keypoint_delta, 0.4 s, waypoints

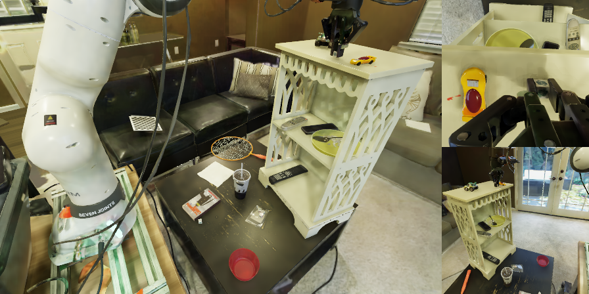R 348 153 695, 12 99 6, -42 -1 91, 16. Camera 912, -1 59 81, 100 2 0

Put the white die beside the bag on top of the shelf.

R501501499494500514507501486
